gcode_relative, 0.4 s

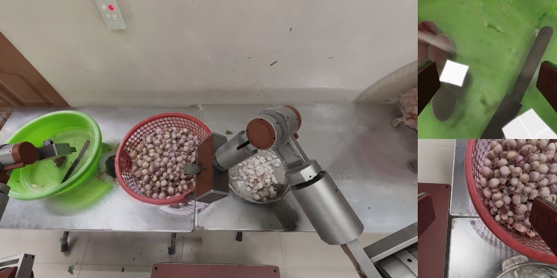R 498 71 241, -1 52 -85, 100 0 -1, 77. L 687 639 62, 52 10 -85, 28 -96 6, 76. Camera 303 3 796, 52 3 -85, 1 -100 -2

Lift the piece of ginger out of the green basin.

T2 G91 G1 X-11.5 Y30.9 Z-5.6 A1.3 B3.6 C22.3 S77.0
